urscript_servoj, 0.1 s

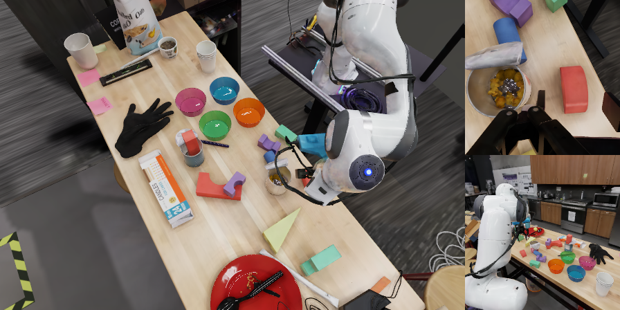R joints 17 24 20 -91 -16 92 -12, 495 276 127, -23 -34 -91, -80 60 -2, 62. Camera 922 392 962, -30 -34 -89, -74 67 -1
servoj([0.2973, 0.4259, 0.3431, -1.5955, -0.2844, 1.6014, -0.2147])
rq_move(76)

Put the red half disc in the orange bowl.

servoj([0.3375, 0.5114, 0.3512, -1.5224, -0.3235, 1.5585, -0.2599])
